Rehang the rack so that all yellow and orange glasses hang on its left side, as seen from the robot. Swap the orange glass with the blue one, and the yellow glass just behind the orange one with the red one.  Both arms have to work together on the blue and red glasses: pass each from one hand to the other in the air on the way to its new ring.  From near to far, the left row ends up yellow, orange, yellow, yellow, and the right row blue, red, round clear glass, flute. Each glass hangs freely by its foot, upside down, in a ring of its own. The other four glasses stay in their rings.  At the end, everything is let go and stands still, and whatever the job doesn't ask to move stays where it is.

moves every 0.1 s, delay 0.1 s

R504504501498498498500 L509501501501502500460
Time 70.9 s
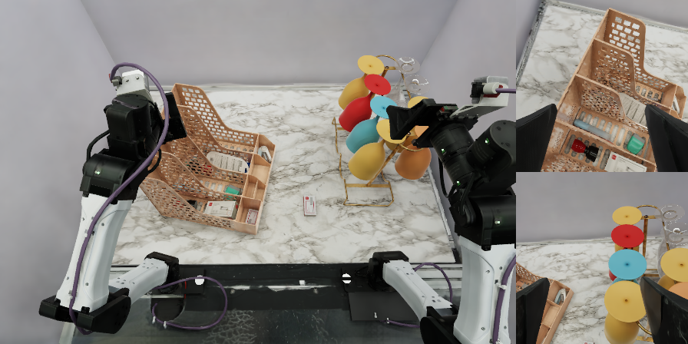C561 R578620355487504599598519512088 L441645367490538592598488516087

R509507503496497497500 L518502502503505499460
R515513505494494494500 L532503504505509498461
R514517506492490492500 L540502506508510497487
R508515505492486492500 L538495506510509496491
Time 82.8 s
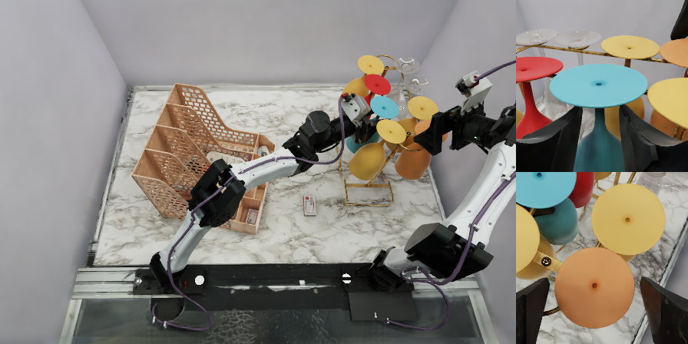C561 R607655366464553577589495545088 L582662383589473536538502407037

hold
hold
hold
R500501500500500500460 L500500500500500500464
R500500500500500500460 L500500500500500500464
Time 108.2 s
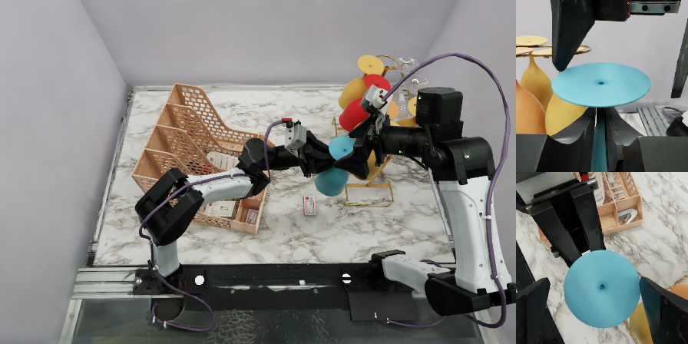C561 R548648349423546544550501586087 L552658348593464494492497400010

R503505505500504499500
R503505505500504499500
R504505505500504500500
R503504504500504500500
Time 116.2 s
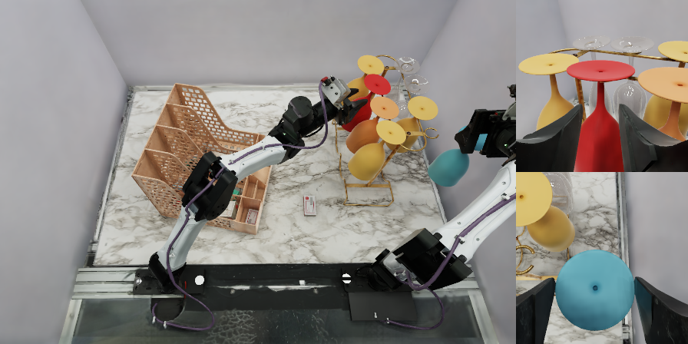C561 R629649359506550587600493497075 L571658397585470543546505412036

R506491503502503497490
R506492502502503497490
R505492502502503498490
R504494502
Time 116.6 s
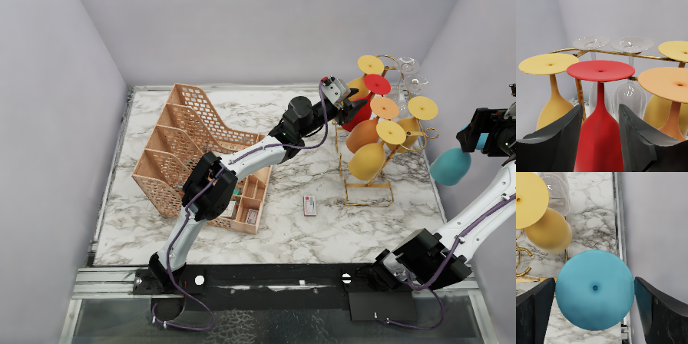C561 R630648359508549587600492495075 L571658397585470543546505412036

R502496501
hold
hold
hold
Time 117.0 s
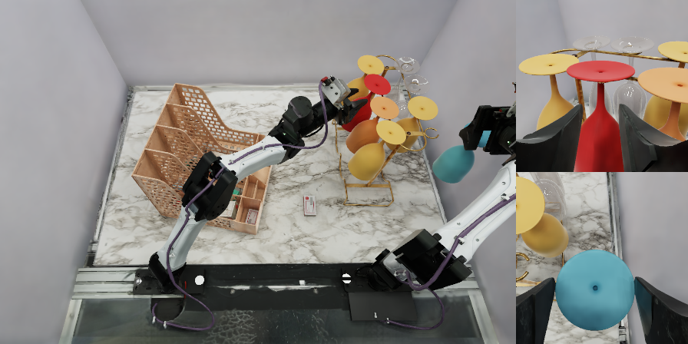C561 R631647359510547587599491493075 L571658397585470543546505412036

hold
R498501501499497500490
R496501503499494500490
R492501505498488501490
R486502506498482501490
R480503507497477502490
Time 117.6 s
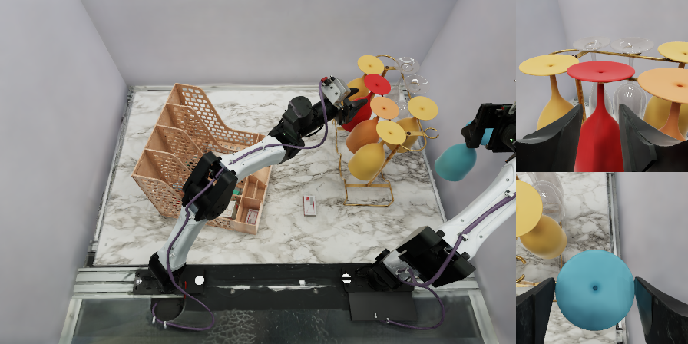C561 R632646361508548587599490496075 L570658397585469543546505412036

R476504507497473503490
R472504506497471504490
R470505505497470504490
R469506503497472505490
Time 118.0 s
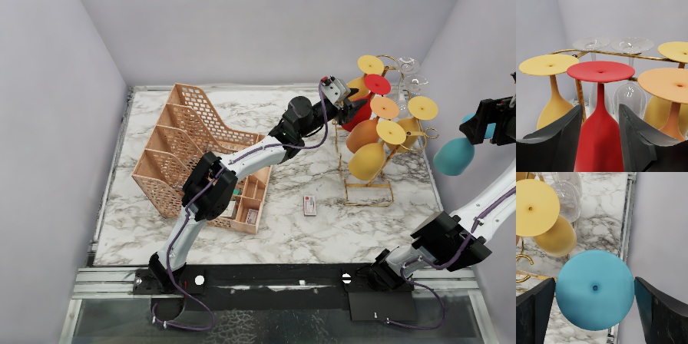C561 R630645365490550586598490517075 L570658397585469543546505412036

R468505501498474506490
R467504497498479506490
R466503495499484506490
R467502493499488506490
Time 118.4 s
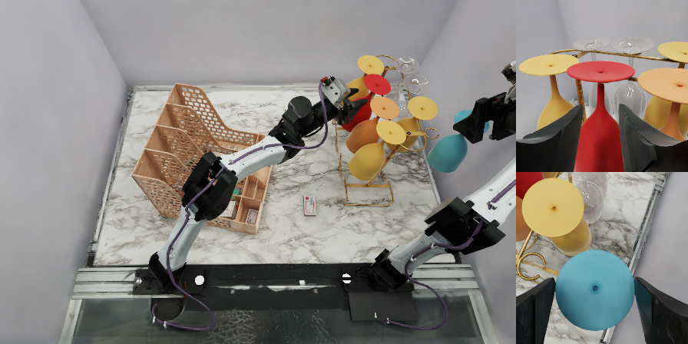C561 R626646368473552581593491537075 L570658397585469543546505412036

R472500494500491505490
R475499493500494505490
R476499493501495505490
R475499492501496505490
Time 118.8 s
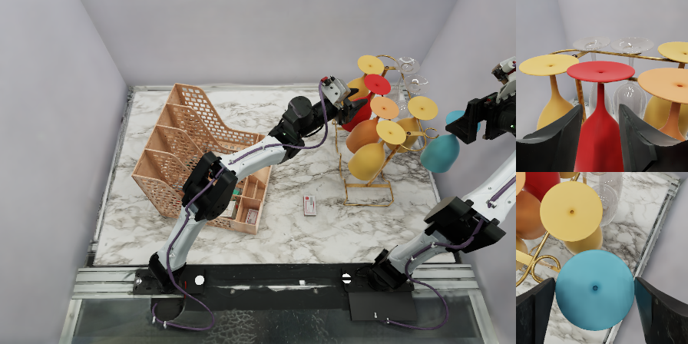C561 R622647368468553578590492542075 L570658397585469543546505412036

R475498492501497505490
R479497493501498504490
R483498494501498504490
R487500495500498504490
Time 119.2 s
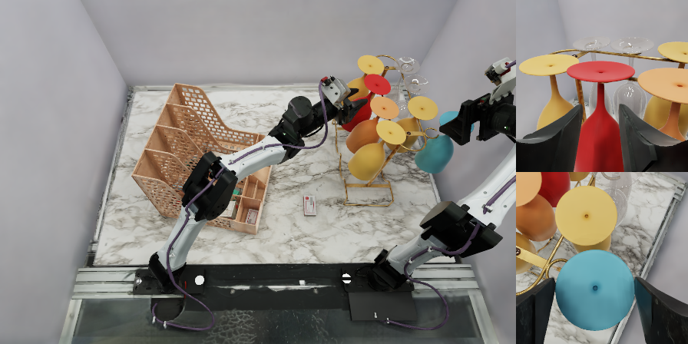C561 R618647368467552578590492544075 L570658397585469543546505412036

R490501495500498505490
R490501495499498505490
R490501495499498505490
R490501495499498505490
R491501495499499504490
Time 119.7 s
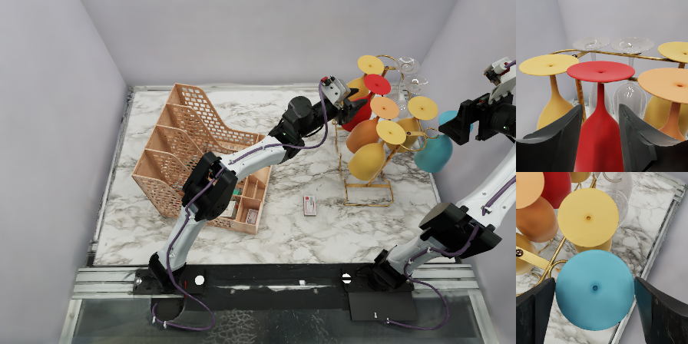C561 R617647368466552578589492544075 L570658397585469543546505412036

R492501496500499503490
R494499497
R497498498
hold
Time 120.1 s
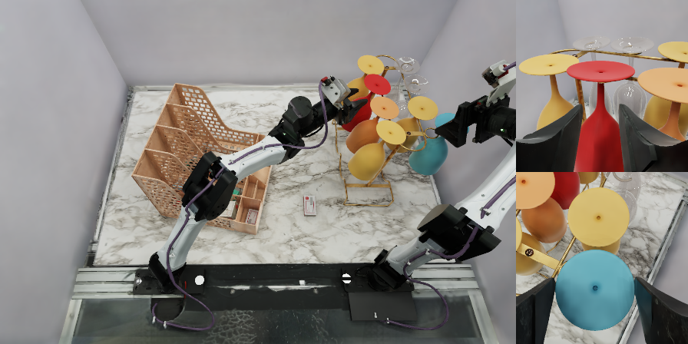C561 R615647366464551578589495545075 L570658397585470543546505412036

hold
R502500501
R502500501
R502500501
R502500501
R502500501
R502500501
R502500501
R502500501
R502500501
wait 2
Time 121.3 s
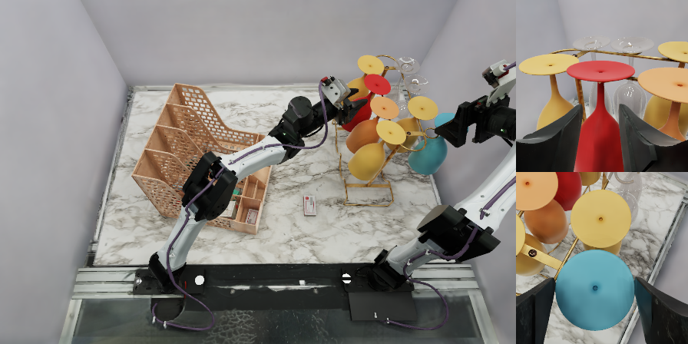C561 R615647366463551578589495545075 L570658397585470543546505412036

hold
hold
hold
hold
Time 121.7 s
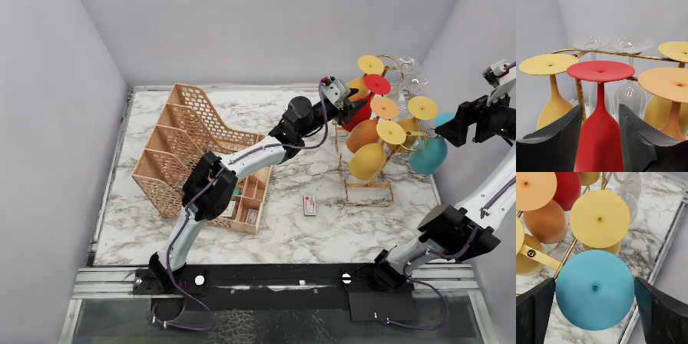C561 R615647366463551578589495545075 L570658397585470543546505412036

hold
R495501500
R489502500
R487506500
R486509499
R489510498
R493511500501501497490
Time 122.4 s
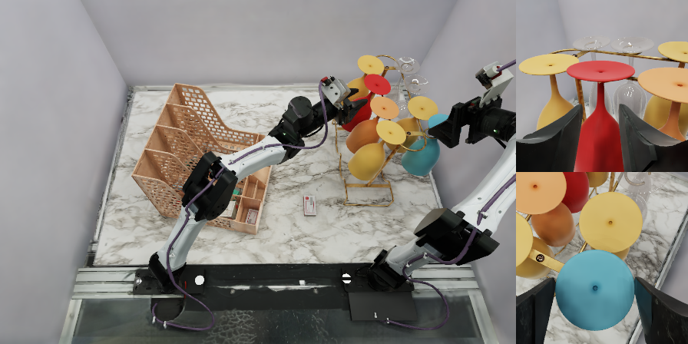C561 R611649367461550577589498546075 L570658397585470543546505412036

R496508501500501497490
R496508501
R495507501500501497490
R494509500500501497490
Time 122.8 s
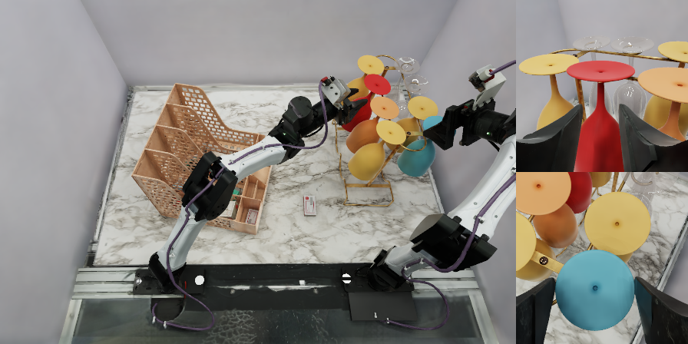C561 R609651367461550577589498546075 L570658397585470543546505412036

R493508499500501497490
R494507500501502497490
R495507501501502497490
R497506501501502497490
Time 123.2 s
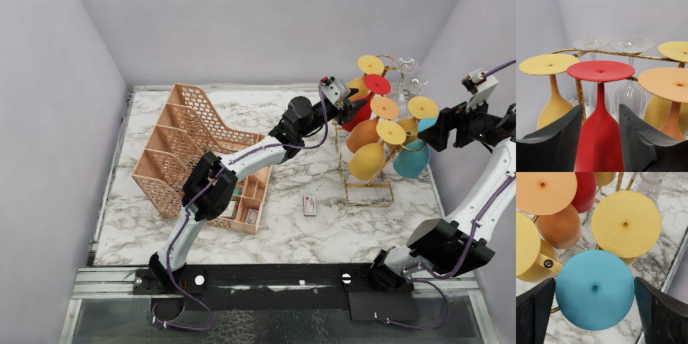C561 R607653367461550577589498546075 L570658397585470543546505412036

R500504501501501496490
R501503500501501496490
R501503500500501497490
R501503499500501497490
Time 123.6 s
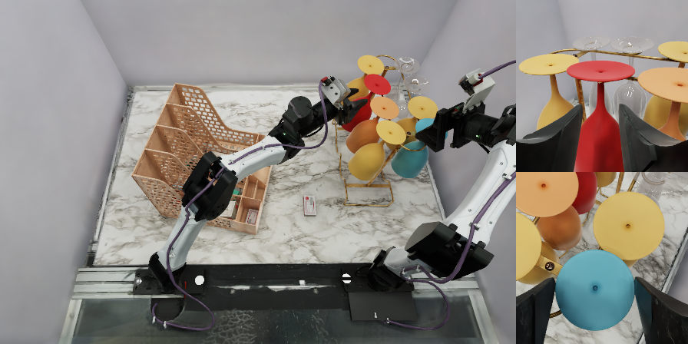C561 R606653367462550578589498546075 L570658397585470543546505412036

R501504499
R500503499
hold
hold
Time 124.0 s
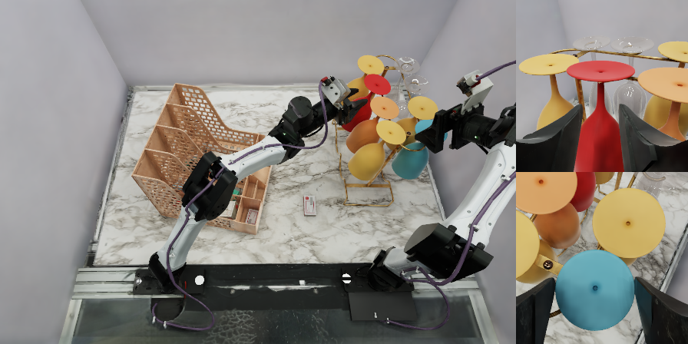C561 R606654367463551578589496545075 L570658397585470543546505412036

hold
hold
hold
hold
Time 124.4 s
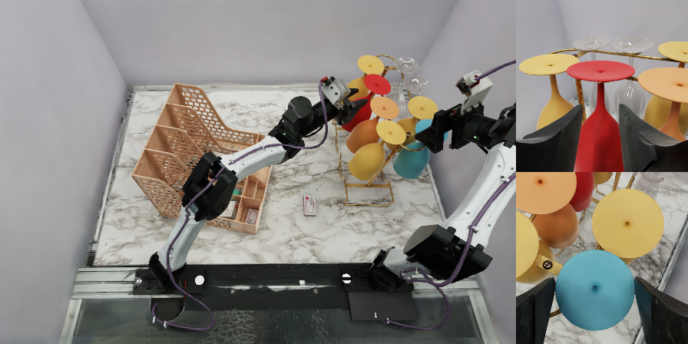C561 R606654367464551578589495545075 L570658397585470543546505412036

hold
R500500500500500501514
R500500500500500501513
R500500500500500501512
hold
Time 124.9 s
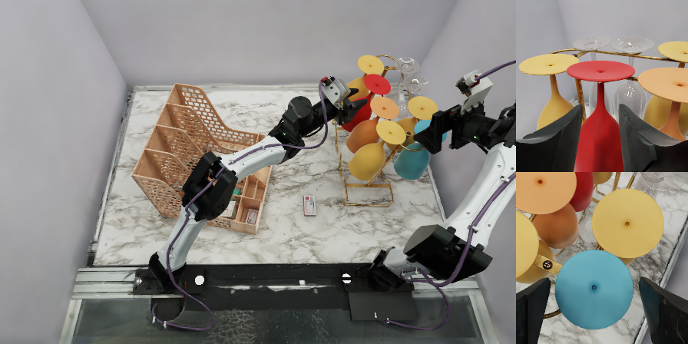C561 R606654367464551578589495545086 L570658397585470543546505412036

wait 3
R500492498
R500483497
R500473496
R500465496501501500500
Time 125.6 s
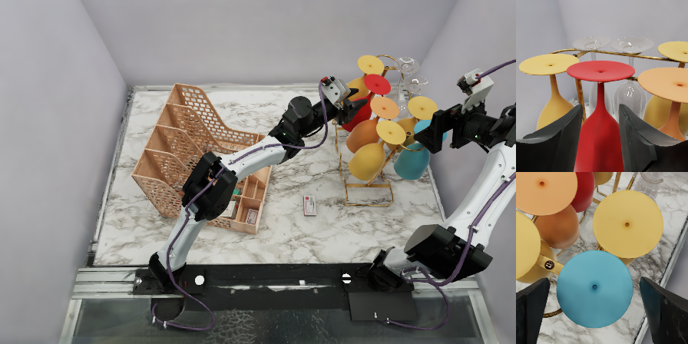C561 R606652367464551578589495545087 L570658397585470543546505412036

R499472500501505502500
R497481504500509503500
R498489513501515504500
R501487521503520502500
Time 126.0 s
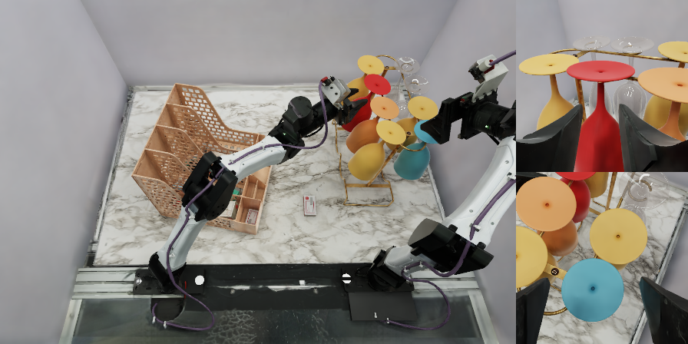C561 R606644368467549581591495541087 L570658397585470543546505412036

R503491526506524501500
R508493527507526500500
R512495524507524500500
R515495522507522499500
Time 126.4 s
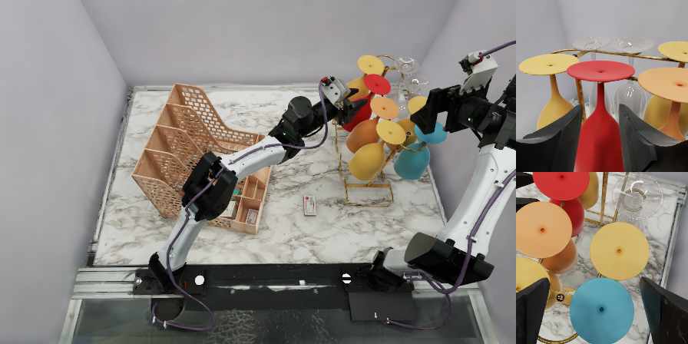C561 R603644373478548585597498526087 L570658397585470543546505412036

R515495520507519498500
R513497517507516498500
R511496514507514497500
R511494512507513497500
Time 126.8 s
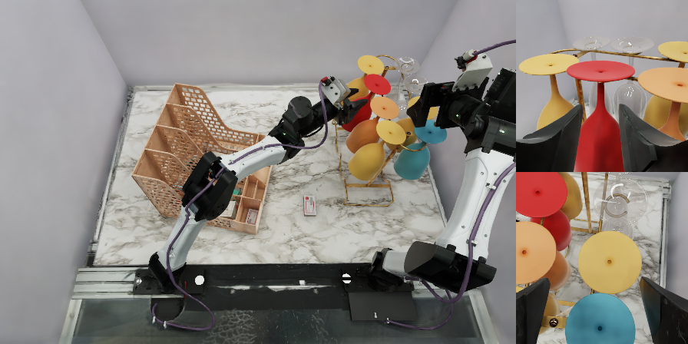C561 R605647378490546588599499512087 L570658397585470543546505412036

R509493511507512497500
R508493511507511497500
R508493510506510497500
R508491507505508497500
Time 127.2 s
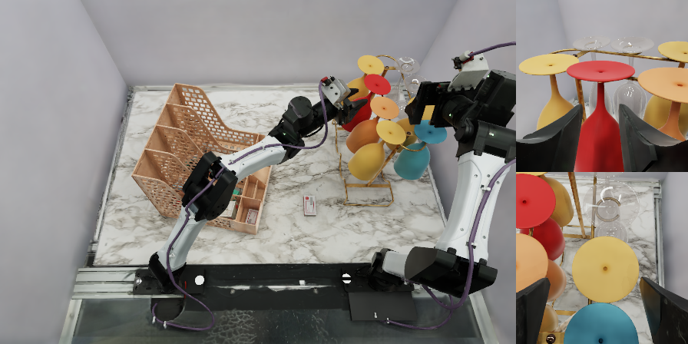C561 R605649380497544590600498504087 L570658397585470543546505412036

R508489505505506497500
R507490504504504497500
R506491503504503497500
R505491502504503497500
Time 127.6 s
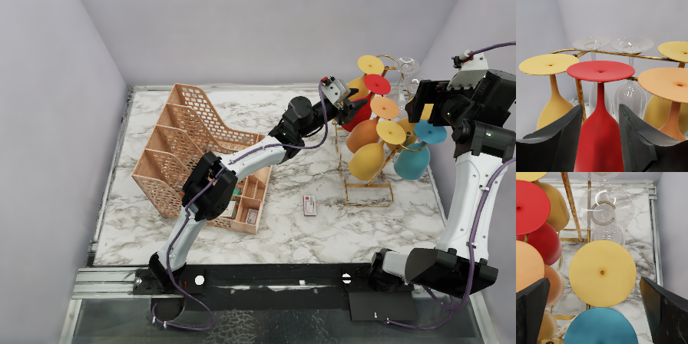C561 R606649381500543590600498501087 L570658397585470543546505412036

R505492502503503497500
R503494501502502498500
R501496500
R500497500
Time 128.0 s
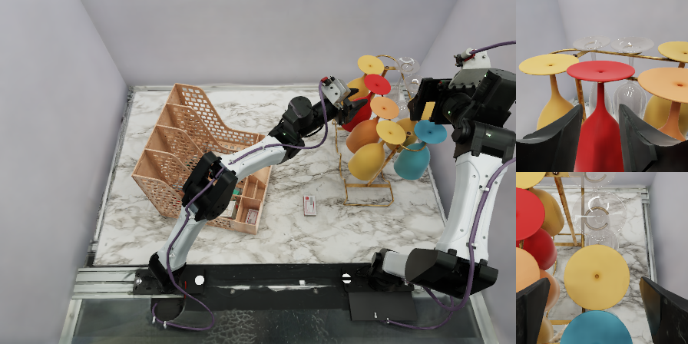C561 R607647382503541591600496498087 L570658397585470543546505412036

R499498500
R499498500
R499498500
R499498500
R499498500
R500498500
R500498499
R500498499
hold
R501498499
R501498499
hold
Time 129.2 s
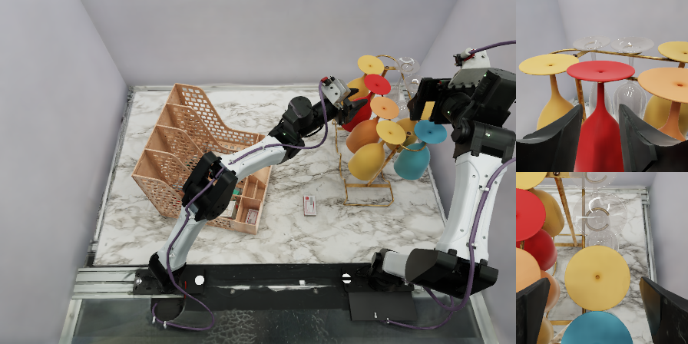C561 R607647382503540591600496498087 L570658397585470543546505412036

hold
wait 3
R501506502 L502505502501500499500
R501512505 L503510504502500498500
R501518508499500501500 L503509504
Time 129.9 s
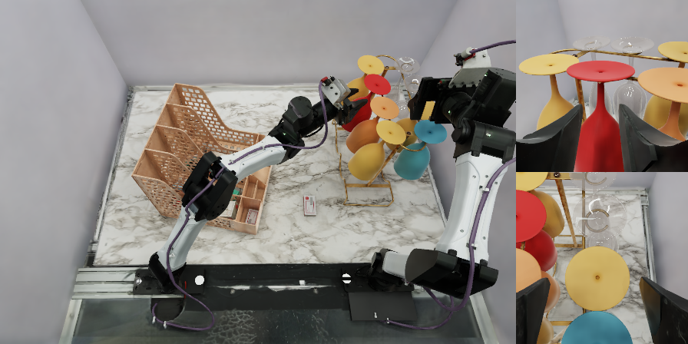C561 R607646382503540592600495498087 L570658397585469543546506412036

R502525511 L504511504
R502528512 L505515504
R502527512 L505517504
R501519509 L505517504
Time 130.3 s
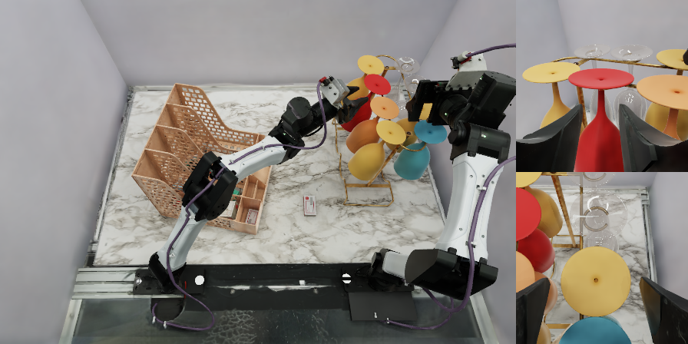C561 R608650384503540592600496498087 L570656396584466542547506412036

R500514507 L505517504
R499511506 L505516504
R499511505 L503511503
R498513504
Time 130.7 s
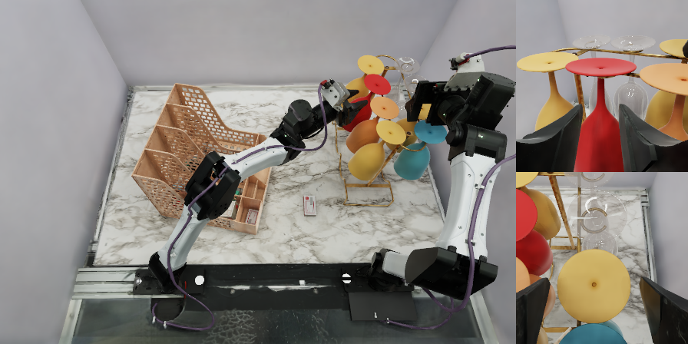C561 R608651385503539592600495498087 L571661398585468542547506412036

R498513504 L499494499
R498512503 L499492499
R499508502 L499493499
R500504502 L501494500
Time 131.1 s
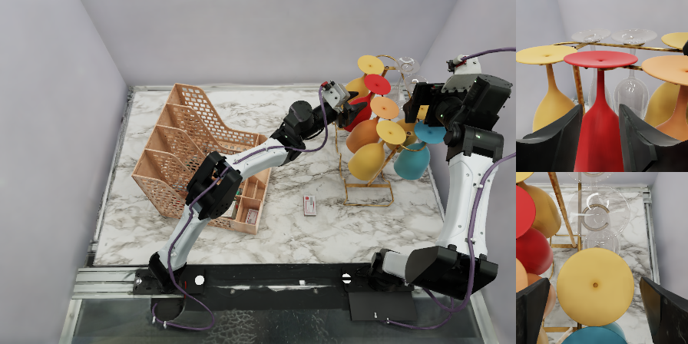C561 R608654385503540591600496498087 L572662398585468543546506412036

R500502501 L502495501
L502495501
L502495501
L502499501
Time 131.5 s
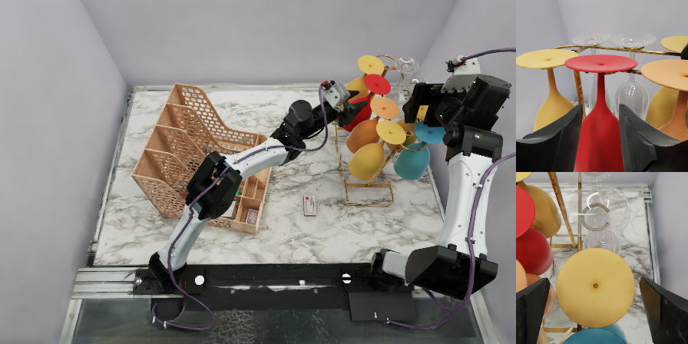C561 R608654385503540592600496498087 L572661398585467542547506412036

L502500501
L501501502
L501502501
L503503502
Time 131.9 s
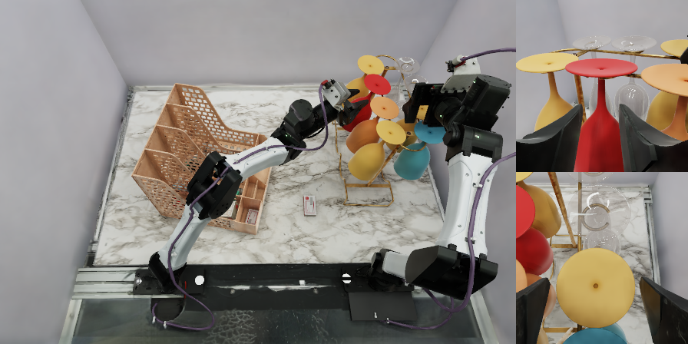C561 R608654385503540592600496498087 L572660398584467542547506412036

L506502503
L508502505
L510503506
L512505506
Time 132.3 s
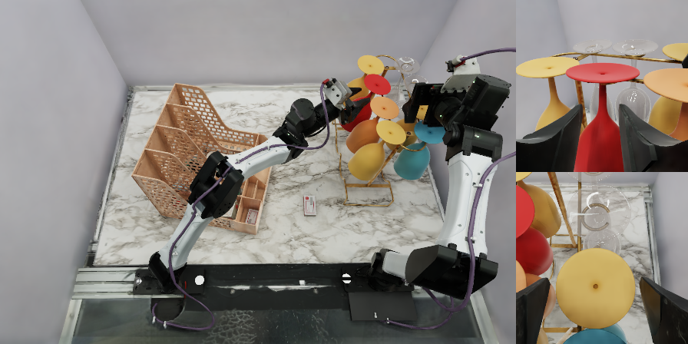C561 R608654386503540591600496499087 L573659399584465542547507412036

L513507506498500503500
L510508504498500503500
L510510503498500503500
L510509502498500503500
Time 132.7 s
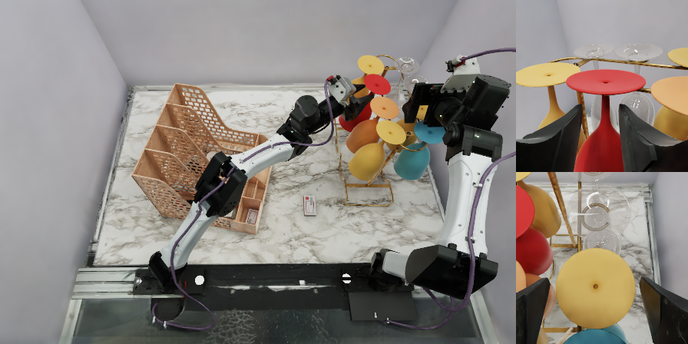C561 R608654386503541591600496499087 L576659401584464542547507412036

L511508502498500502500
L511508502498500503500
L511509502498500503500
L511508501498500503500
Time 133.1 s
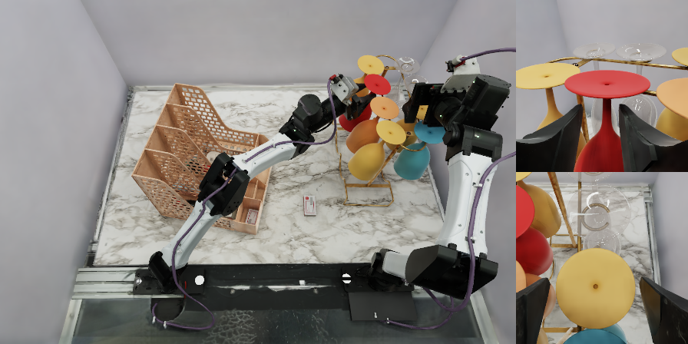C561 R608654386503541591600496499087 L578659403584465541546507412036

L508508500498500503500
L506508499498500503500
L504507498498500502500
L504506497
